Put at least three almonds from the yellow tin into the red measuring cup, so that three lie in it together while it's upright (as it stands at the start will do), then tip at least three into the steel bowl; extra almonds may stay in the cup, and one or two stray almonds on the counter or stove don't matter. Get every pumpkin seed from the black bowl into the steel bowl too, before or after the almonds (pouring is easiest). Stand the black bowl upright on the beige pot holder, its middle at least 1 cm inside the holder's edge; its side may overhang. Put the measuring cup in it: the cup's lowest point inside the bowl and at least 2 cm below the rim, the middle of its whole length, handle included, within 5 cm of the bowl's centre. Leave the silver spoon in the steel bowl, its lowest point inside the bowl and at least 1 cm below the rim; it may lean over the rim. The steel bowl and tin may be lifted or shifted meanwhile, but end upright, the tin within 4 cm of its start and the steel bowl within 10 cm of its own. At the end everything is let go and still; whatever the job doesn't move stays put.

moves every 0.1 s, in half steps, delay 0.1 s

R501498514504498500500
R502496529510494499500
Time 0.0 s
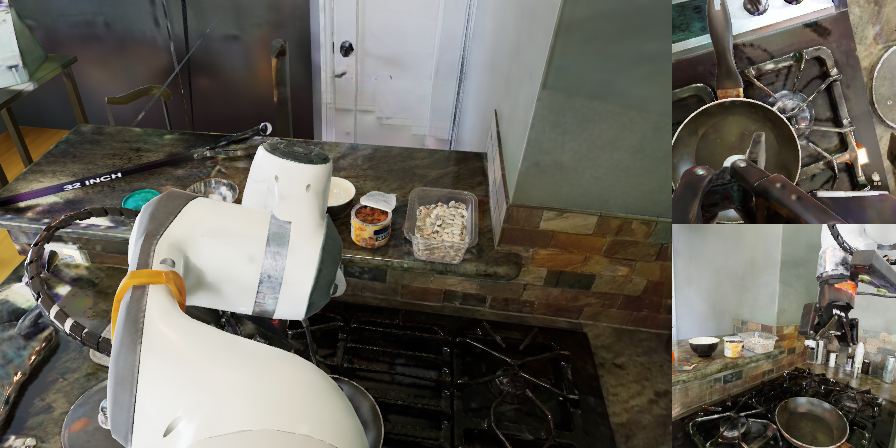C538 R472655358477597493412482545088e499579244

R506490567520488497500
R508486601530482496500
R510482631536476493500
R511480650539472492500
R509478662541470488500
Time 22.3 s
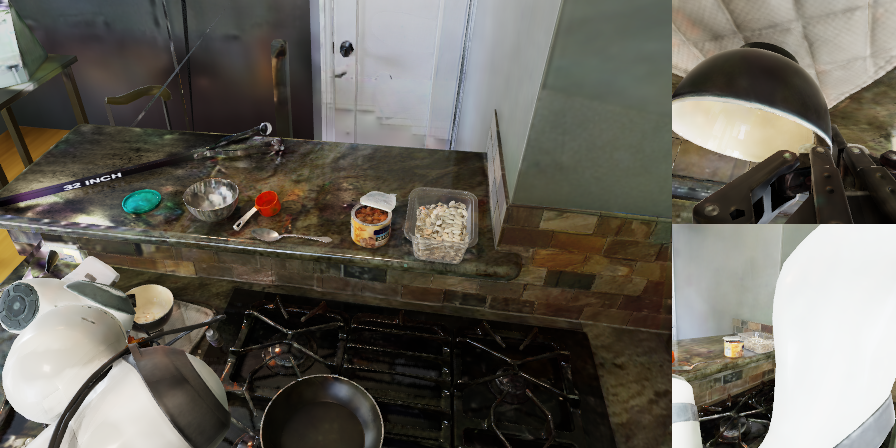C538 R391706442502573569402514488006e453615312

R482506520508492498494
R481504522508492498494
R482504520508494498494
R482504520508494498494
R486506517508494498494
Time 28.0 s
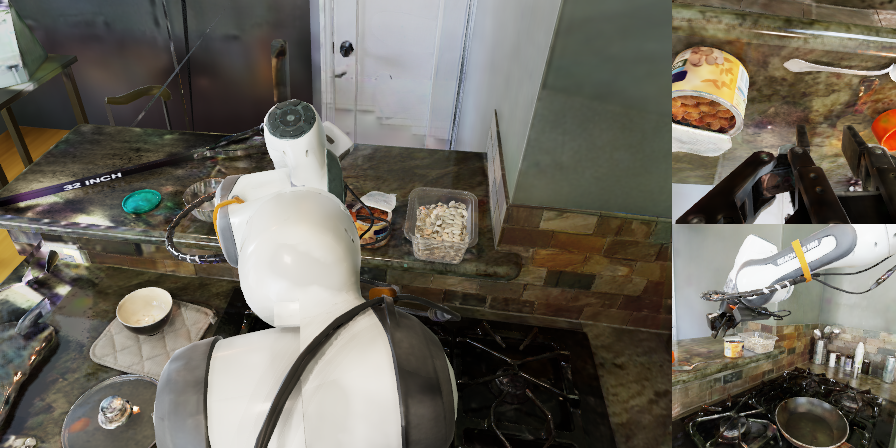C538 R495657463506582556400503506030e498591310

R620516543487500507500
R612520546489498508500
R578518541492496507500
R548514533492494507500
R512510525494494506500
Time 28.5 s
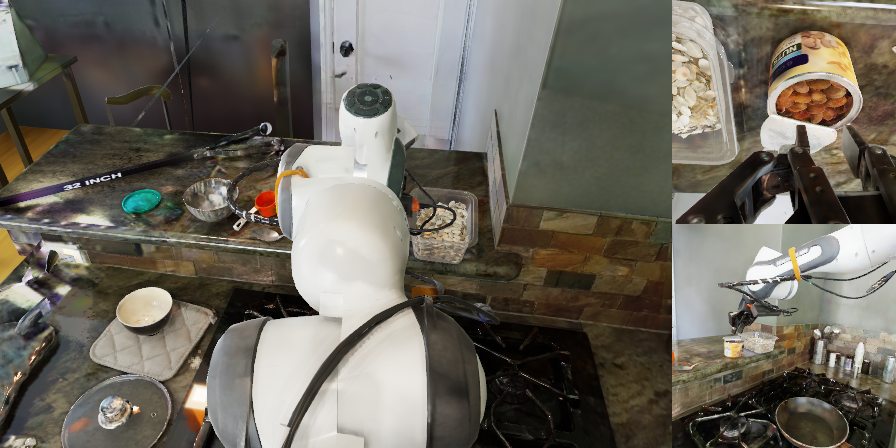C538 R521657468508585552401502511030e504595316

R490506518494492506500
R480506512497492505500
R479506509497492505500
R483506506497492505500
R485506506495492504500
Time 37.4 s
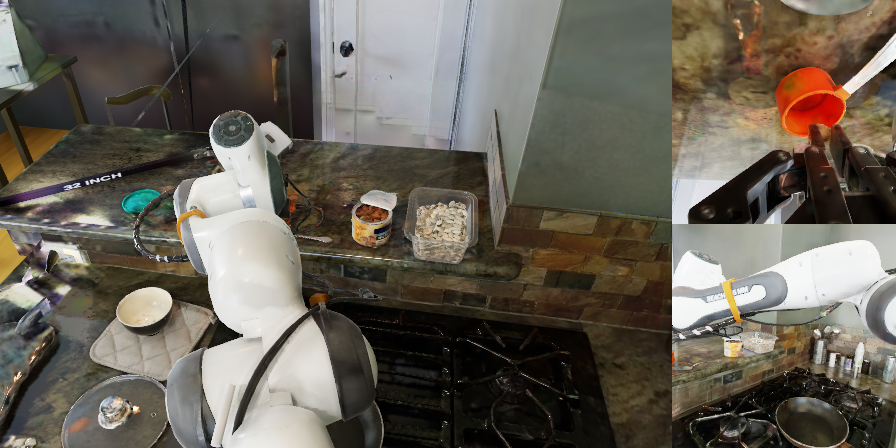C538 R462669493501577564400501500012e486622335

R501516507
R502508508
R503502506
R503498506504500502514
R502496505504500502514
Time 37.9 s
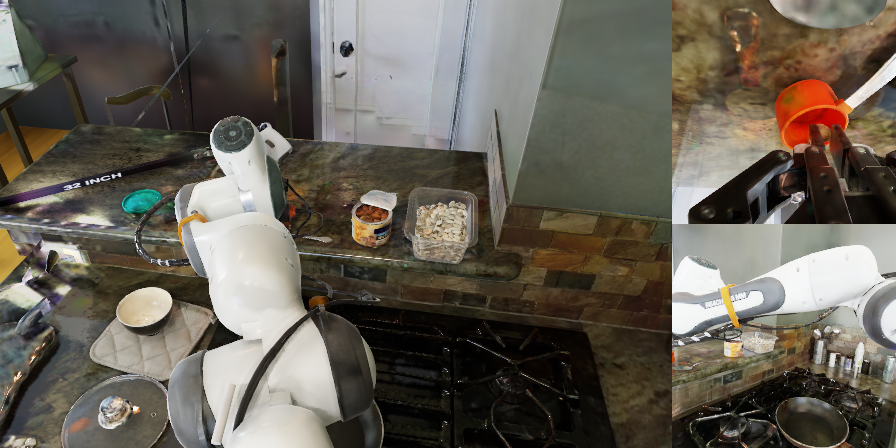C538 R462672493501578563400501500012e486624336

R502496505504500502514
R500496504504500502506
R502490501
R502486496
R515476485
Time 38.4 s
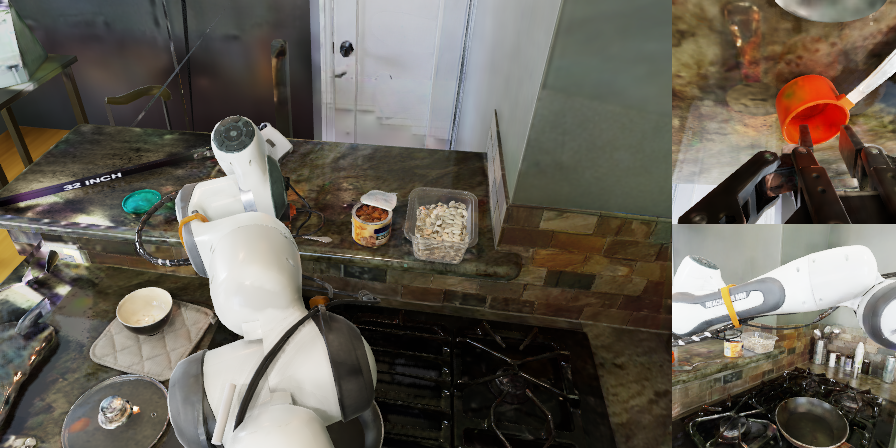C538 R462672494501577564400501500026e486624336

R526466473497500501500
R554460459495502502500
R578460445490502501500
R606466433486502501500
R620474423484500500500
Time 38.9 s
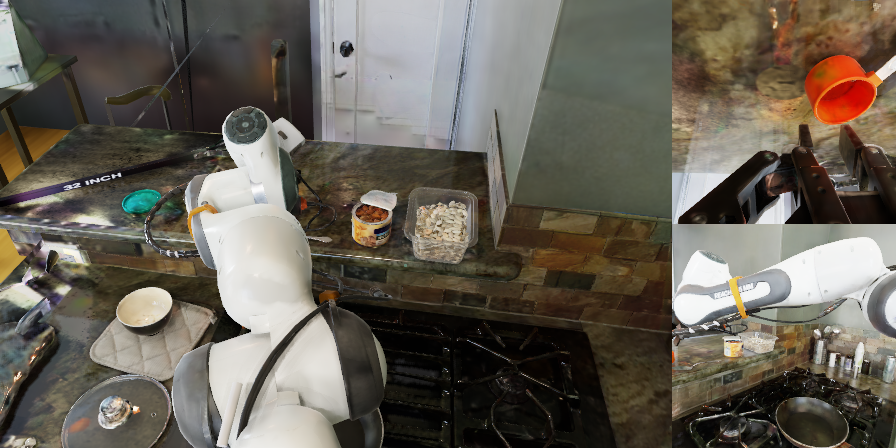C538 R471666493502576565400500503026e489619334

R625482414481498501500
R624488408480498503500
R621490405479498505500
R619490404479496505500
R610490408479496505500
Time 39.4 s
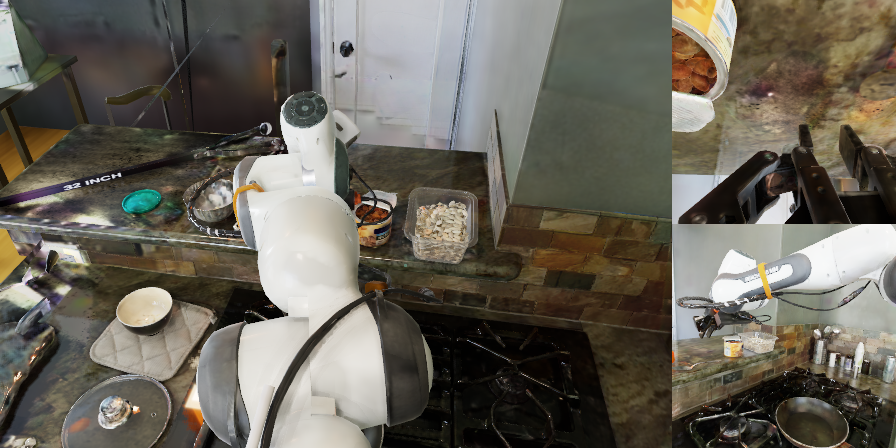C538 R498661485506580559400501508026e498607328

R601490412481496505500
R579492423484496505500
R561494431484494505500
R535498441486494504500
R518500451488492505500
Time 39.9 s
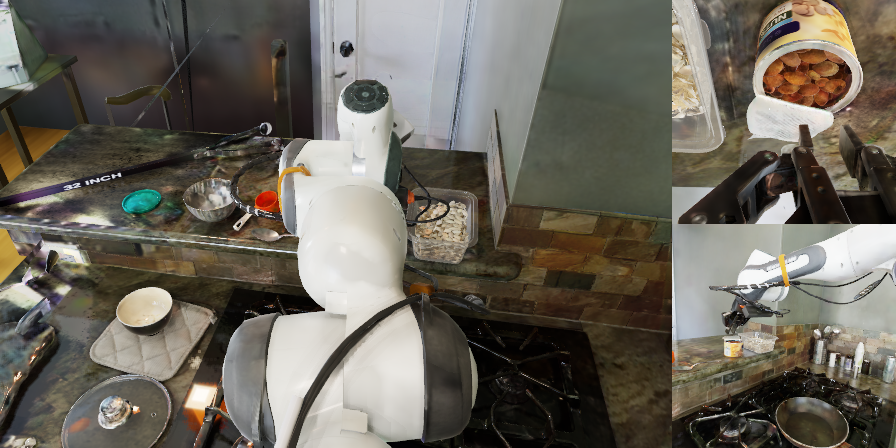C538 R519658476507584553401502511026e505601323

R500504459493492505500
R490504465493492505500
R483504468494492503500
R482504470495492504500
R484504471495492504500
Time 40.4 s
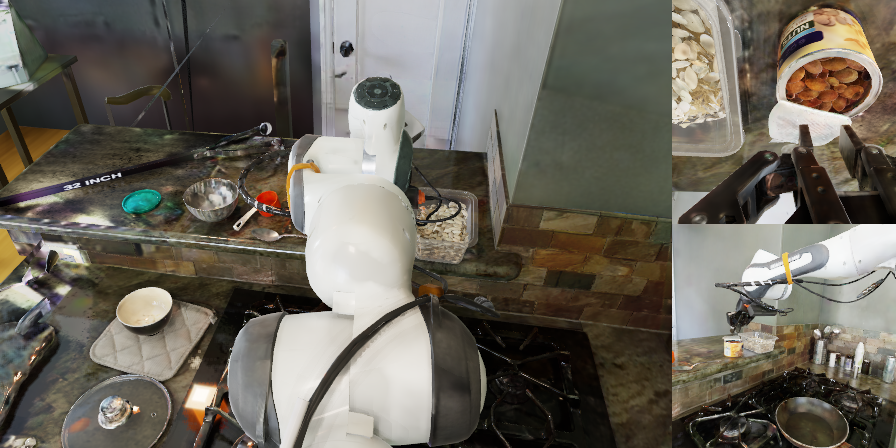C538 R523658474507585551401502512026e506600322

R485504469495492504500
R489502474495494504500
R494502478496496503500
R496502486
R498504495
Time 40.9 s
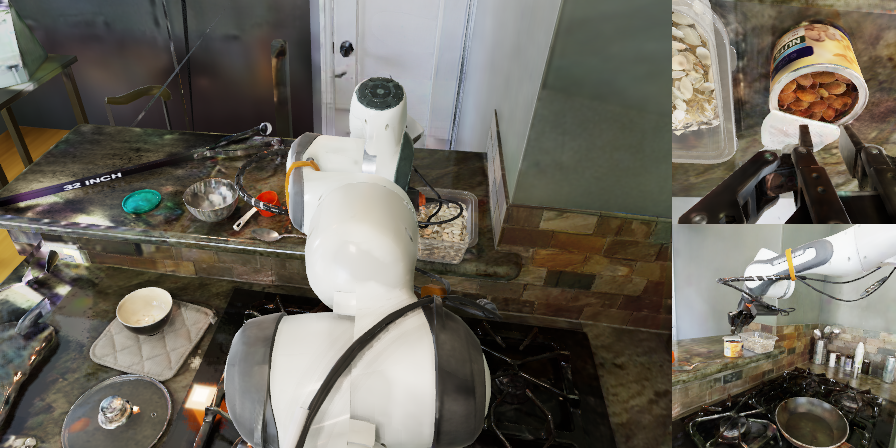C538 R521658470504586550400500508026e506598320

R500504500
R501504503
R502502505
R502500505
R502498505
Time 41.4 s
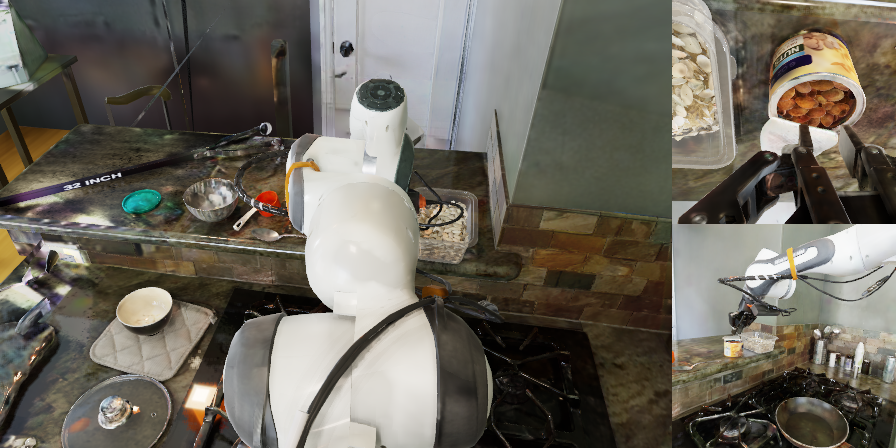C538 R521658469504587549400500508026e507597319

R501498507
R501500507
R501498507
R501498507
R502502505500492500500
R502506505498484499500
R505512503496468498500
R508518502496456498500
R511520504496448500500
R511522504494444499500
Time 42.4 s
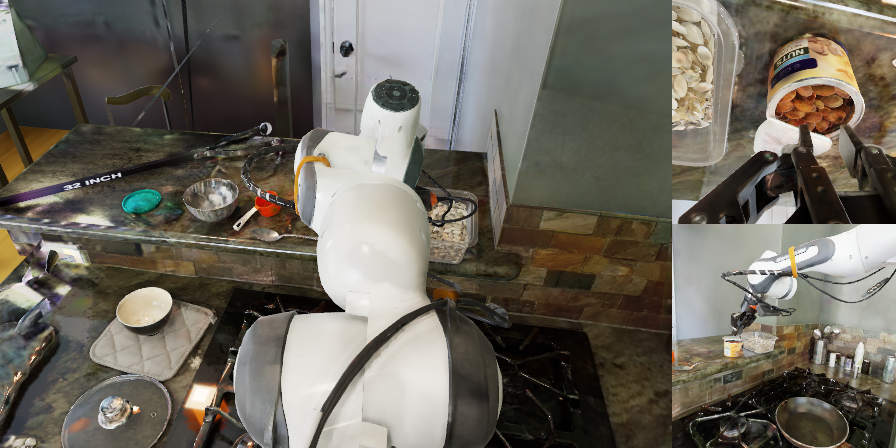C538 R521660469496587548400500491026e509598319

R511522506495444497500
R507522508496444498500
R503518511498456499500
R500514512498468499500
R498516512500482500500
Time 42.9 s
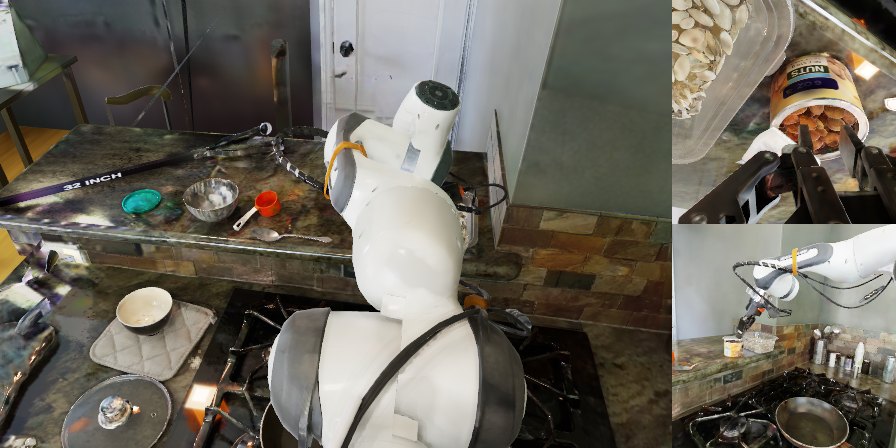C538 R523663467482589542408500461026e515601322

R496518511500490500500
R494530511
R498538508
R498540508
R501540507
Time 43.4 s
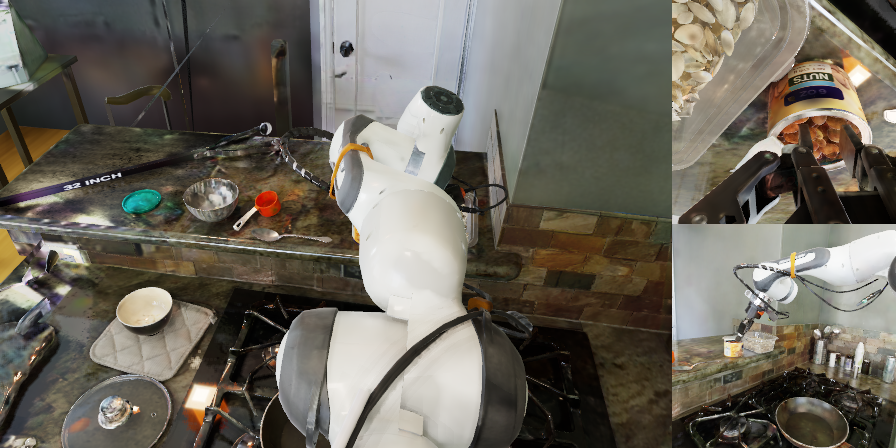C538 R523667468479589540411499454026e516604324

R501532507
R501526507
R500520504
R501520503
R501520503
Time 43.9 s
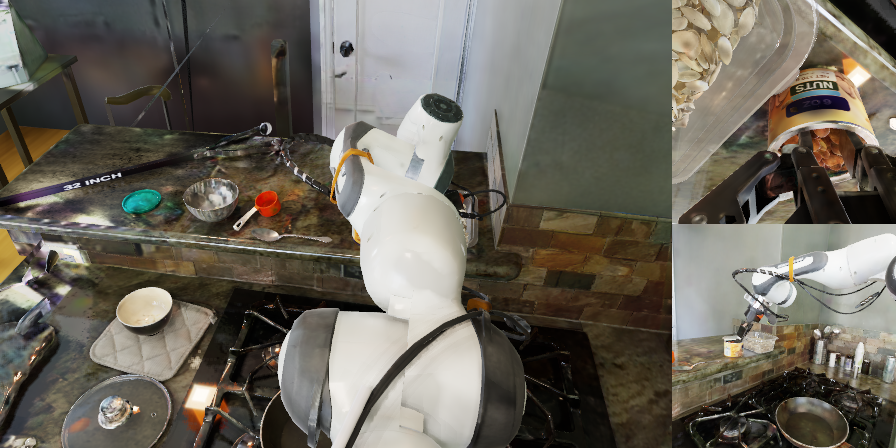C538 R523669469479589540411499454026e517605325

R501520503
R501520503501502498474
R501520503501502498474
R500520500500500500477
R497520496498500499486
R498520495498500499490
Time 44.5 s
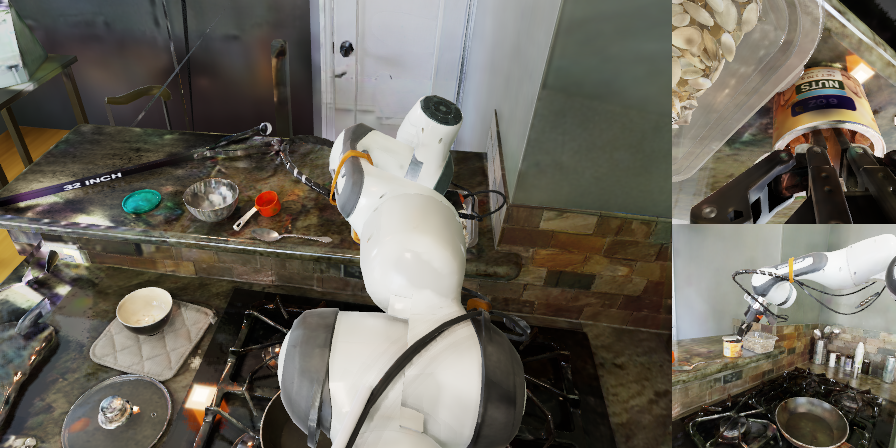C538 R523670469479589541411500454010e517605325

R498520495498500499490
R498518495496500500490
R499518493
R499518493
R499518493
R499518493
R499518493
R499518493
R499518493
R499520493
R498512495
R498504495
R497486496
R496468498
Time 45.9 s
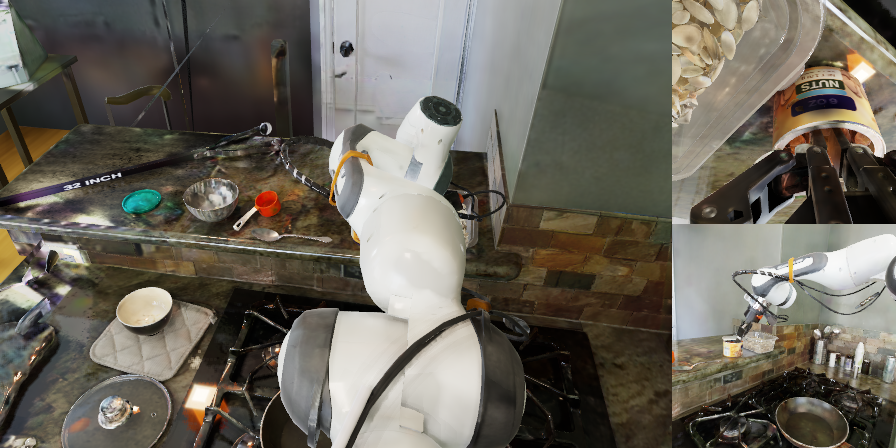C538 R523670470479588542411501454010e517605325

R489454503
R484442507498502499490
R462444520503504499490
R440452526504506500490
R409464537505510503490
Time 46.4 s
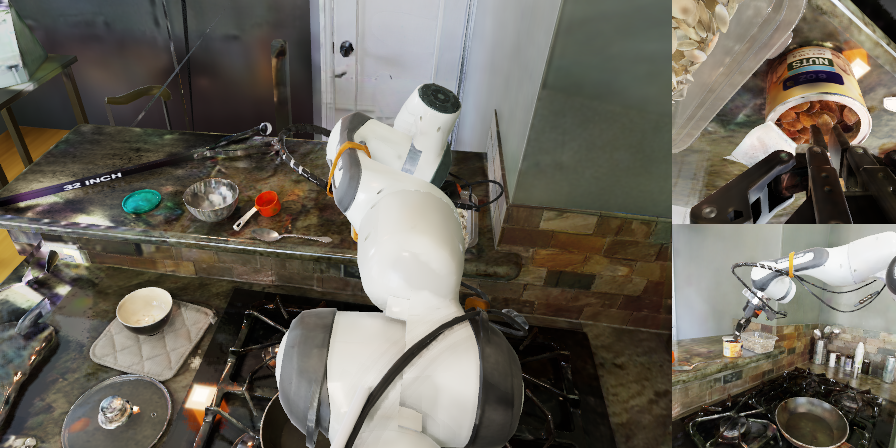C538 R521665470478588542412500453010e516605325

R390472547508512502490
R376482555511514501490
R371490559512514502490
R372498562514516503490
R376500564514516503490
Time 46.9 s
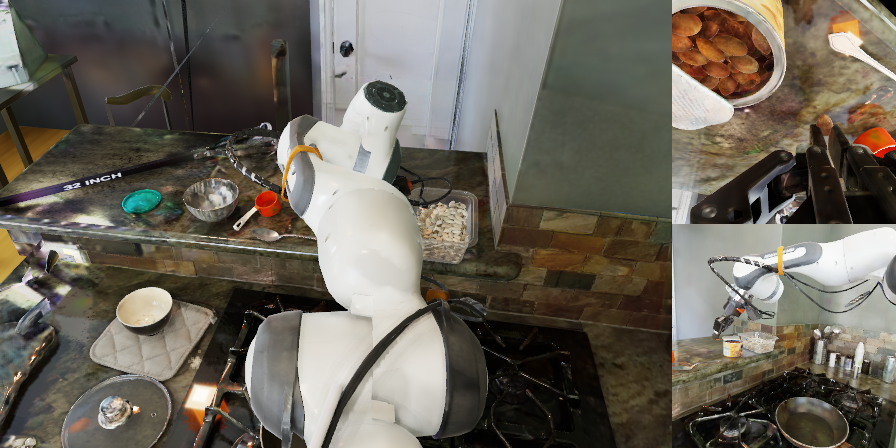C538 R496662477476585547410499456010e508606327

R380504564514516503490
R380506564515514502490
R396508559513514501490
R410508555512512500490
R434504548511512501490
